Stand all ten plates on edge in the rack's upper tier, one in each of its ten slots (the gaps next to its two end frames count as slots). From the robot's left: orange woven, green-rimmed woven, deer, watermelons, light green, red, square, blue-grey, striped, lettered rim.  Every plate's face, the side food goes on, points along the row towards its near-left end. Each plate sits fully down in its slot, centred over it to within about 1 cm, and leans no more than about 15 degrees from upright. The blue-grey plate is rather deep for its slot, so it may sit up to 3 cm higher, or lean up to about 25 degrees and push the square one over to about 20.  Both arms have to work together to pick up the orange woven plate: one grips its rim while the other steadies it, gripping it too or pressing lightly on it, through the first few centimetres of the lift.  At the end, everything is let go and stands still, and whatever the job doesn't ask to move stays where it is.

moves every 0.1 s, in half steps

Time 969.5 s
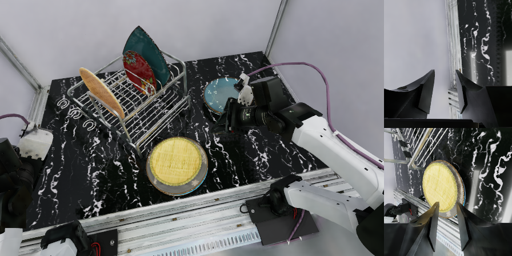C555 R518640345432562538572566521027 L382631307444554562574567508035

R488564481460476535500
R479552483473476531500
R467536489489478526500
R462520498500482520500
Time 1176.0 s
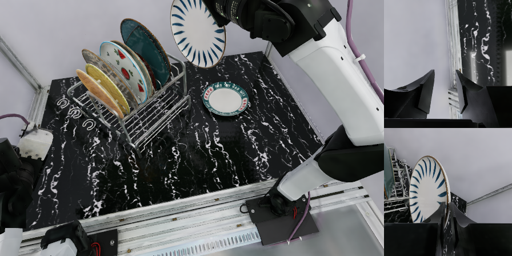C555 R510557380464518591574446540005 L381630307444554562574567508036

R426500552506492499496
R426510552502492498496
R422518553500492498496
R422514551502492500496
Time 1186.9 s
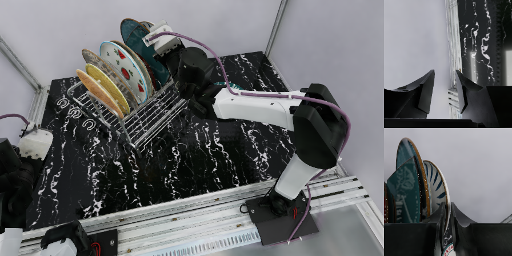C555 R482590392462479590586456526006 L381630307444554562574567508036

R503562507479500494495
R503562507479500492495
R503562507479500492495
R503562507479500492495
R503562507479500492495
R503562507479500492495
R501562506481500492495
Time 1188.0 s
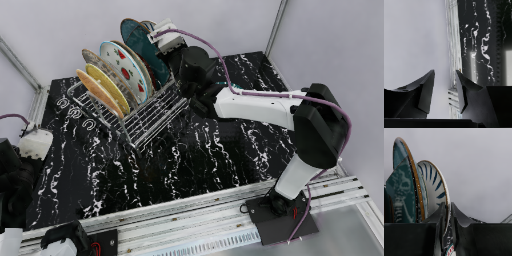C555 R483591393464479591588461526006 L381630307444554562574567508036

R496558501485498483495
R494558501486498481495
R494558501486498481495
R494558501486498481495
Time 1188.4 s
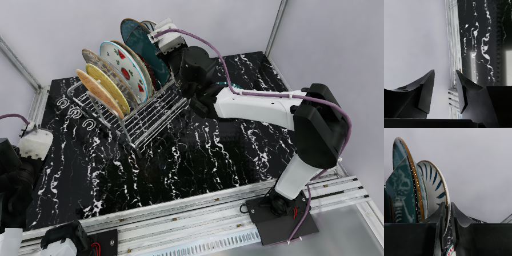C555 R483591393464479591589462526006 L381630307444554562574567508036

R496556501486498481495
R494556501486498481495
R494556501486498481495
R494558501486498481495
R494556501486498481495
R494556501486498481495
R494556501486498481495
R494556501486498481495
R494556501486498481495
R507532506490504488495
R520506510497510493495
R524504513497510493514
R523504509497508493509
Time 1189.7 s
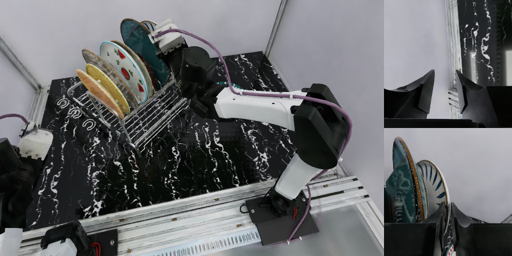C555 R484591393465480591589462526011 L381630307444554562574567508036

R524500503497508493508
R520490492499506494500
R519470465501504494500
R518456442
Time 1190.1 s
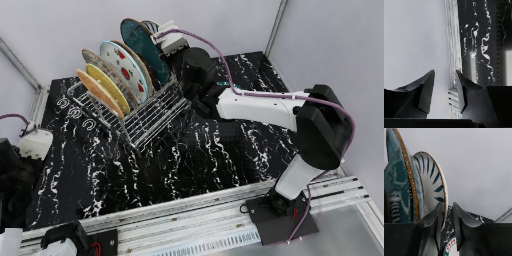C555 R486593392466483593589462525015 L381630307444554562574567508036

R524446423501502494511
R524440411500500492511
R521452427498498487509
R538488442491500492500
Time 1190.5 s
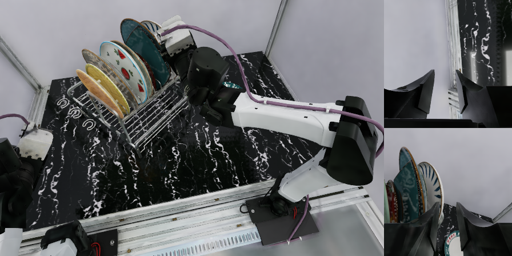C555 R489583379465481592590465527026 L381630307444554562574567508036

R555522458482502496500
R566542465478504500500
R573542470476504509500
R578540479478504518500
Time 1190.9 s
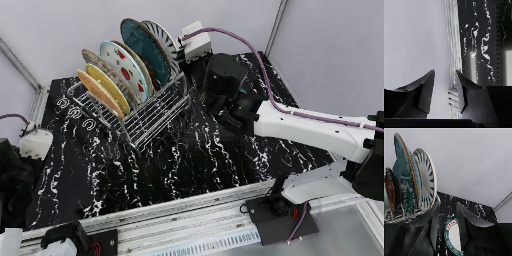C555 R499588373467489594591472529026 L381630307444554562574567508036

R576544487478504518500
R577550495478506520500
R574552499477504522500
R566550497478502520500
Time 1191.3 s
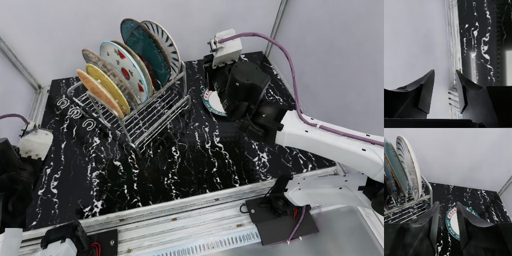C555 R513594372473494596596488526026 L381630307444554562574567508036

R564552499477500522500
R562552498477498522500
R556552497478496520500
R557558499475496521500
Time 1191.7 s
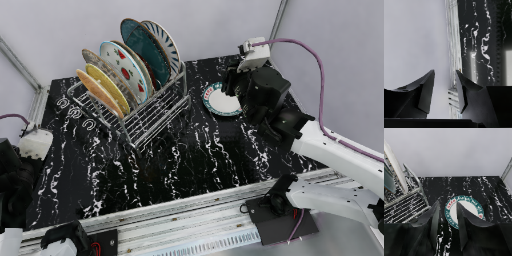C555 R526601372478500598598504522026 L381630307444554562574567508036

R555558501475496523500
R544556503475494521500
R544558505475494523500
R542560504474492525500
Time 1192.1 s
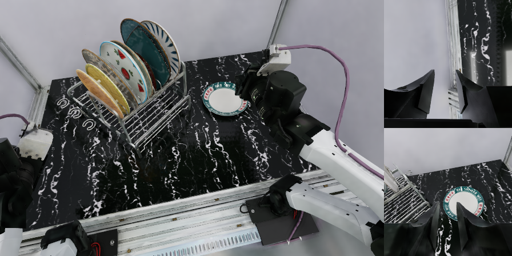C555 R537608373482507598596521516026 L381630307444554562574567508036

R536554505477492522500
R535554507477492524500
R533554511476490528500
R525546509479490522500
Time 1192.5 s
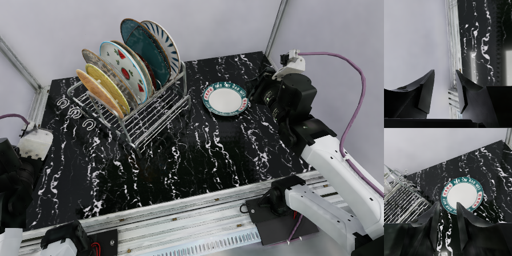C555 R547616375484515598593537509026 L381630307444554562574567508036

R530550512476492526500
R525552517478490528500
R517546516481488523500
R526552524478492526500
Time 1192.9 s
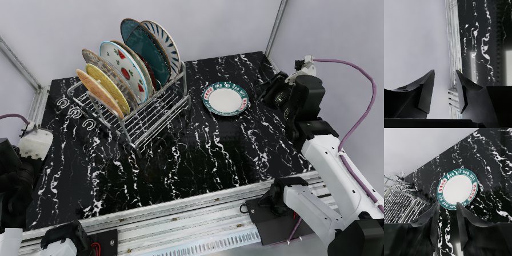C555 R555625377485525596586551500026 L381630307444554562574567508036

R521544529482490529500
R513524525489490524500
R522530533489494526500
R519532537488494528500
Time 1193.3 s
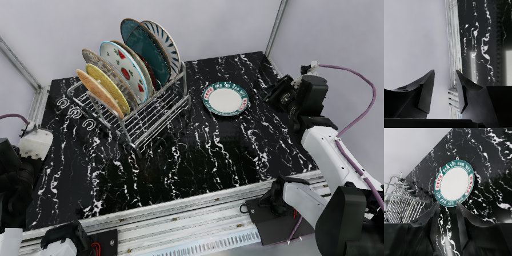C555 R560633380482533593577563492026 L381630307444554562574567508036

R514522533494492521500
R523530537489496524500
R522526543492494527500
R518516540496494522500
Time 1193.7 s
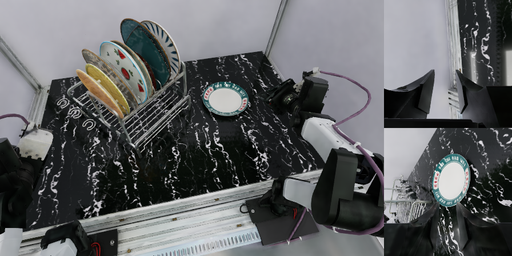C555 R565643384479542589566573481026 L381630307444554562574567508036

R523524548493496523500
R520514553498496522500
R519502555502496519500
R517518557503496517500
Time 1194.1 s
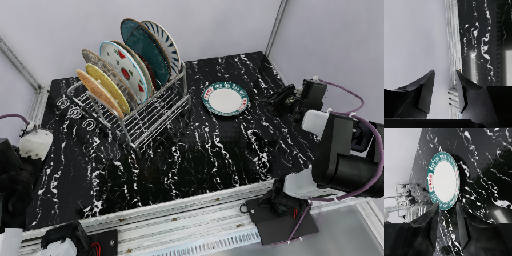C555 R568652388476548584554579470026 L381630307444554562574567508036

R507522555505496513500
R503526558508494512500
R504516552509494508500
R497502546514492501500
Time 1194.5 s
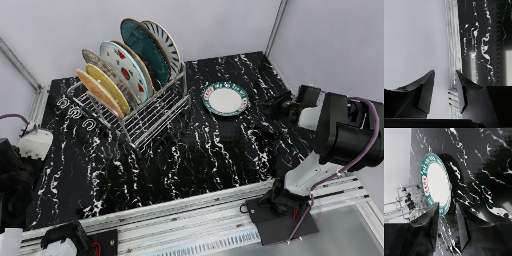C555 R568662391473551582545581464026 L381630307444554562574567508036

R493492544519492498500
R490490541520492494500
R488498536516492493500
R484502529514490493500
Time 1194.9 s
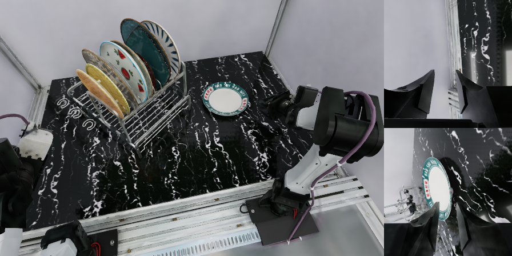C555 R568663394473548583544583466026 L381630307444554562574567508036

R487500524512492492500
R491504523510494492500
R492506521510494492500
R490512518508494491500
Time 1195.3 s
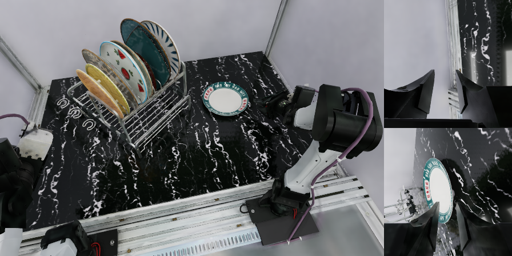C555 R567664396473546584544584468026 L381630307444554562574567508036

R489514516506494491500
R491510513506494491500
R494504511506492493500
R496504509506494493500
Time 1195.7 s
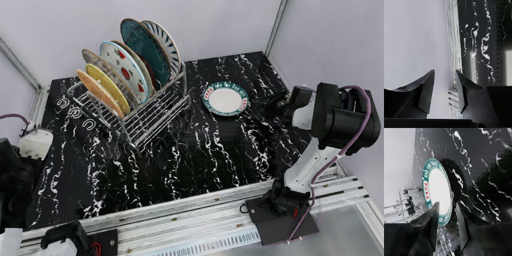C555 R566665397473546585544584469026 L381630307444554562574567508036

R496504507506494493500
R496504507506492493500
R496504507506492493500
R494504507506492493500
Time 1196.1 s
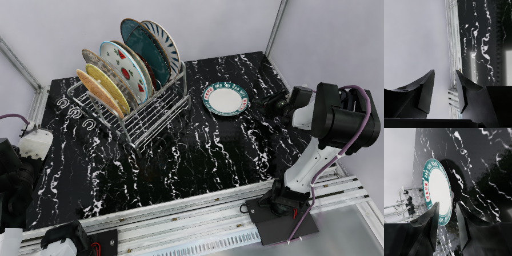C555 R566665397473546585544584469026 L381630307444554562574567508036

R494504507506492493500
R496504507506492493500
R494504507504492493500
R495506505504492493500
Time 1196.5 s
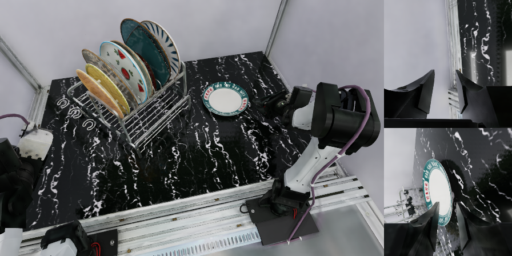C555 R566665397473545585544584469026 L381630307444554562574567508036

R495504505504492493500
R495504505504492493500
R495504505504492493500
R495504505504492493500
R495504505504492493500
R495504505504494493500
R495502505503494495500
R496496507505494495500
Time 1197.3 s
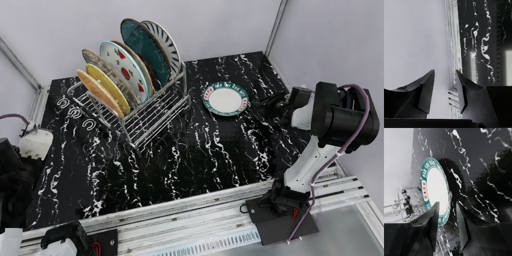C555 R566666397473546584546583469026 L381630307444554562574567508036

R498494508505496495500
R498492508505496495500
R498492508505496497500
R498492508505496497500
R498492508505496497500
R498492508505496497500
R494494509509496498500
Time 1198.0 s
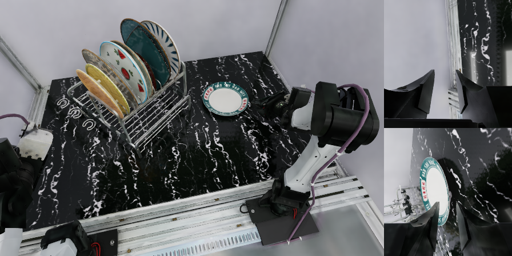C555 R566667397472547584546583469026 L381630307444554562574567508036

R489496512511494498500
R487496512511494498500
R486500509511494498500
R484498509510496500500
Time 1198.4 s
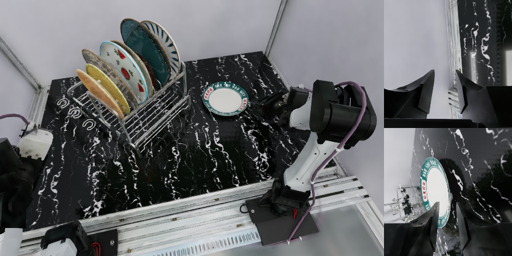C555 R564667398471544585548584473026 L381630307444554562574567508036

R486500507508496500500
R485504505506496499500
R485506505
R487506503
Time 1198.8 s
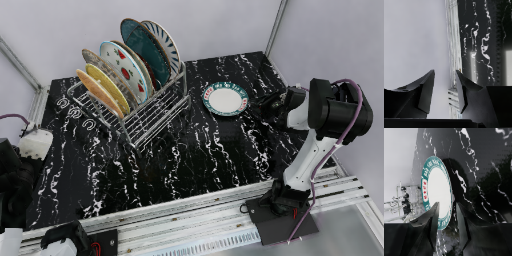C555 R562668400469542586549584477026 L381630307444554562574567508036

R487508503
R491508506
R493508507
R493510507502504502500
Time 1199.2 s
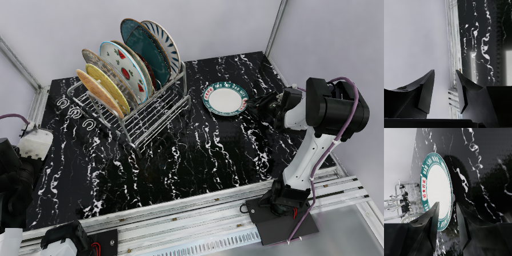C555 R560670400468541585550584478026 L381630307444554562574567508036

R492508509501506504500
R494504509501506504500
R494504509501506506500
R494504509501506506500
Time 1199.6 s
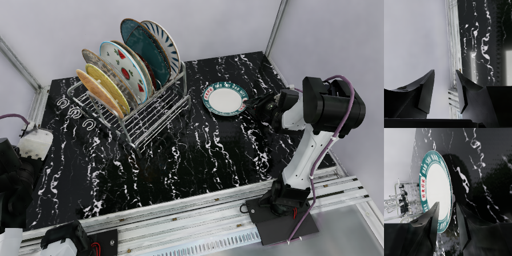C555 R558671401467541585549585478026 L381630307444554562574567508036

R494504509501506504500
R492506509501508506500
R492504511501508506500
R494502509501508506500
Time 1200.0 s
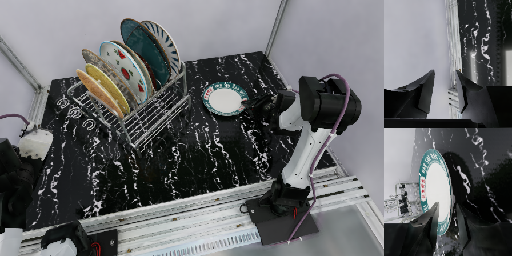C555 R556673401467540585548585478026 L381630307444554562574567508036

R496504507499508506500
R496502507499508506500
R500500508499508504500
R501500506499506504500
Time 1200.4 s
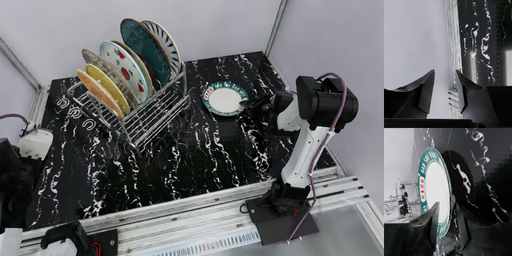C555 R554674402467540585546586477026 L381630307444554562574567508036

R505496505501506504500
R505496505501506504500
R505496505501506504500
R505498505500506502500
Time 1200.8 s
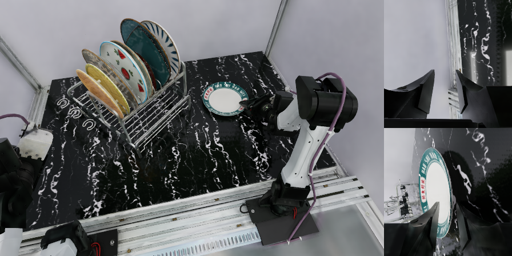C555 R554674402467540586546586478026 L381630307444554562574567508036

R505498503500506502500
R505498503500506502500
R505498503
R505498503
R505498503
R505498503
R504498503
hold
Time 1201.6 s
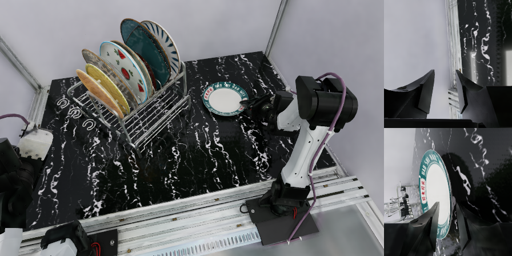C555 R555673402468540586545586477026 L381630307444554562574567508036

hold
hold
hold
R502502500500500502474
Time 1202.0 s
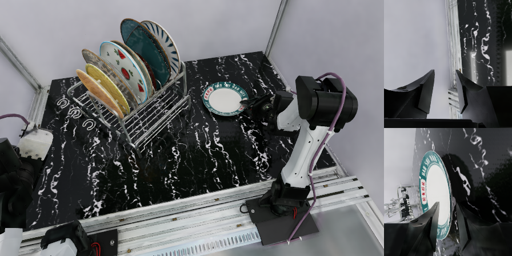C555 R555673402469540586545586477022 L381630307444554562574567508036

R502504498500500502474
R503506496500500502483
R502500498
R502490498503498496500
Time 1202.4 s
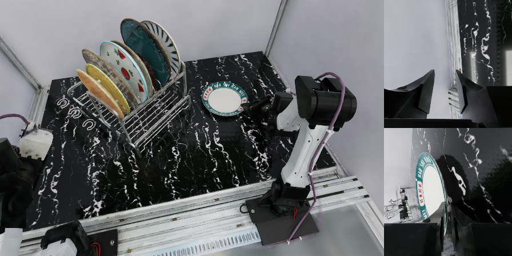C555 R556675402470541586544586474006 L381630307444554562574567508036

R502486498499498494500
R502474498495498485496
R502464498492498478496
R500448502488496469496
R498430508487494463496
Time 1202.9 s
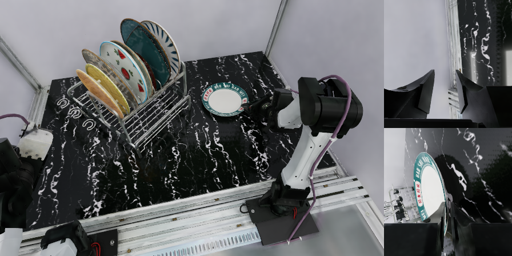C555 R555673401474549583551580468005 L381630307444554562574567508036

R498416512483494456496
R498406510481496451496
R498402508480498449496
R501400504478498449496
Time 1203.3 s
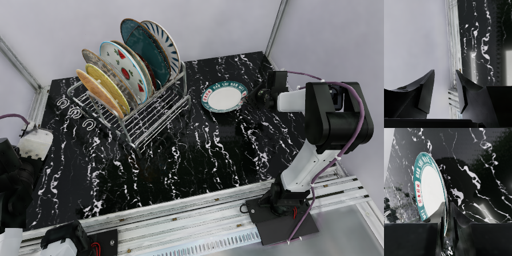C555 R554664402485564576568562462005 L381630307444554562574567508036

R501402504477500450496
R501402504479500451496
R500400500482498449496
R499400496484496448496
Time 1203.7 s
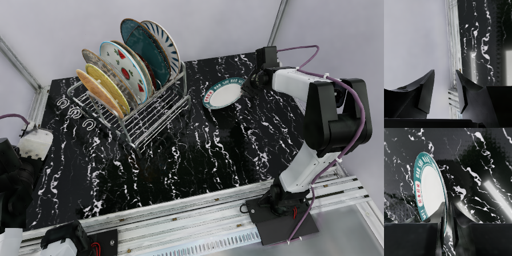C555 R551652404499574567582539458005 L381630307444554562574567508036

R495390487494490448496
R492388478502484449496
R493384466512478453496
R492368462521472459496
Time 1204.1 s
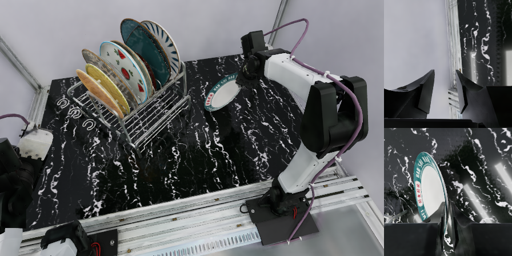C555 R547644400509576564592517466005 L381630307444554562574567508036

R493344462533468466496
R500352480537476479496
R497344485542474482496
R493350482544472483496
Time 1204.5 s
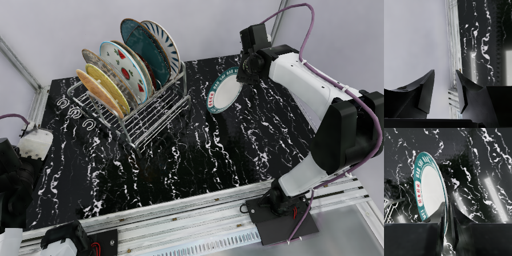C555 R545631395507569572598509481005 L381630307444554562574567508036

R484346476545466479496
R478336469549462479496
R478330467551460482496
R481330465551462482496
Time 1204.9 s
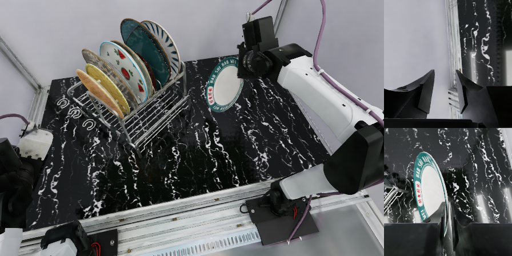C555 R541616389499559581600500502005 L381630307444554562574567508036

R480332467551460482496
R474328466553458482496
R482356476545468491496
R481352474545468491496
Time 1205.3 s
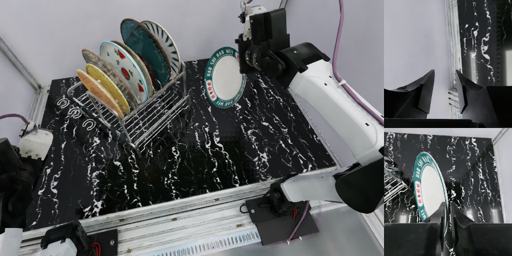C555 R538604384489548587598489519005 L381630307444554562574567508036

R479346471545466491496
R473332464549460488496
R478350469544468495496
R479342465546468495496
